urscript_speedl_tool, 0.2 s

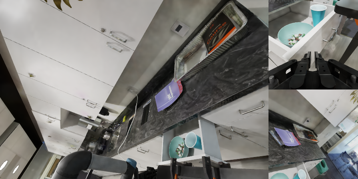R -741 583 552, 82 56 12, 15 1 -99, 10. Camera 733, -40 21 89, 47 88 0

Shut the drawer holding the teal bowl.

speedl(in_tool([0.017, -0.043, 0.038, 0.03, 0.00, -0.01]), a=5)
rq_move(254)
